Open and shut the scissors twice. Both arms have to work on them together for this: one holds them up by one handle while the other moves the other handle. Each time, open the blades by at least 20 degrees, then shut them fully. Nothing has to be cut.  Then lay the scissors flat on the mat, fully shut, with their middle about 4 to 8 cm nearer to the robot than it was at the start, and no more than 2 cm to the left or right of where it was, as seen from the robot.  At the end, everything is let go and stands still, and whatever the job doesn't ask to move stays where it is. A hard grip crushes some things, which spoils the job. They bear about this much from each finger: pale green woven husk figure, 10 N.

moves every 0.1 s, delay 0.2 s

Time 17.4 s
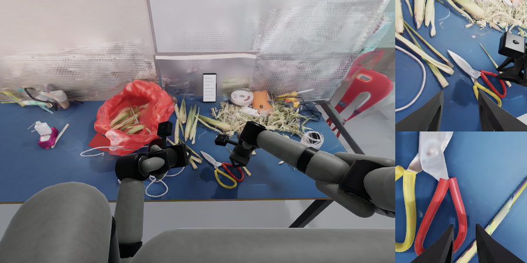C546 R538668364487599507549500587023e578581293 L490635355544562565588456481037e465612245

R500504500
R501504499 Le494499500
R501503499500501500478 Le494499500
R501502499500501499478 L498502500
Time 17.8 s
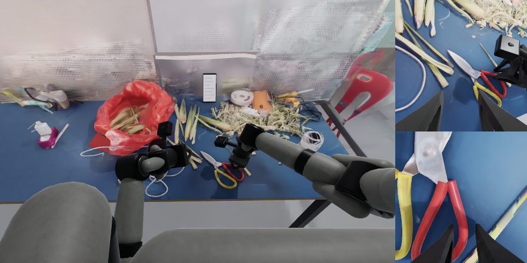C546 R538670364487599507549500587023e577582293 L491635355545562564588456481037e465612245

R501501499500500499491
R501501499499500500492
R502501499499500500492
R502501499
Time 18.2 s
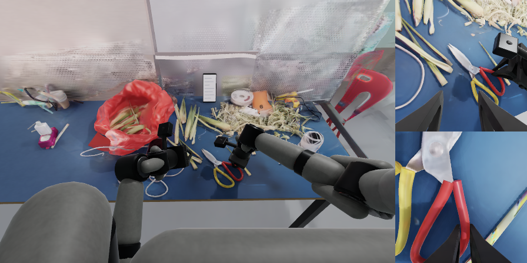C546 R538670364487599508549499587010e577582292 L491636355545562564588456481037e464612244

R501490499502502503492 L506498497500501496500
R501479499504503507492 L513497493500501491500
R502469501506505510492 L519495490500502487500
R505466501506506511492 L523496486499503484500
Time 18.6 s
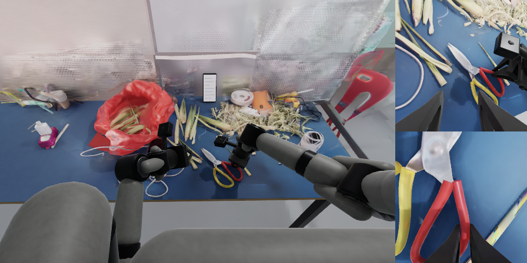C546 R537668364483598509550500587010e579582291 L491636354547561564587454481037e464612244

R504473500505504508492 L519495490500502486500
R502474499505504509492 L520495489500502485500
R500474497505505511492 L521494489500502484500e503500489
R501478498505504509492 L518495490499502487500e501500491
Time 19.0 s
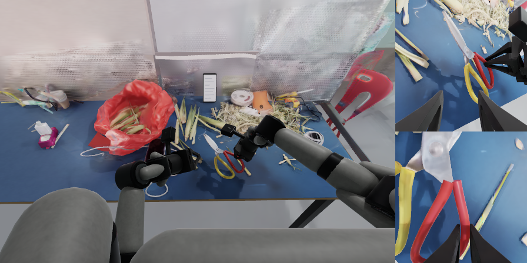C546 R537655365471594520555500583010e589583285 L499635350559552562576439479037e467613240

R502482498504504508492 L515498490499502489500
R499484497504503508492 L515500489499502490500
R499485499504503507492 L515499490499502490500
R498488500503502506492 L513497493500502491500
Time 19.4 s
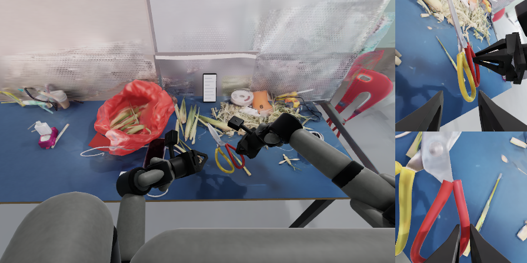C546 R538645364459587529561502579010e594586277 L506633346569541560563426477037e468613237

R498490500503501505492 L511496495500501492500
R498491500503501505492 L510497495500501493500
R499492500503502504492 L510497495500501493500e497499496
R499493500503502504492 L510497495500501493500e496499496
